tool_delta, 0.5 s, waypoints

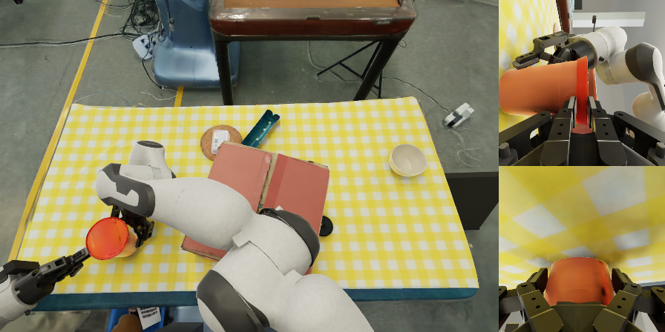R -387 855 132, -35 67 -65, 88 0 -47, 75. L -457 757 71, 81 -1 59, 0 -100 -1, 14. Camera 876, -1 91 40, 100 1 0

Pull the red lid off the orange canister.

R500500500500500500460 L500528500501500499486
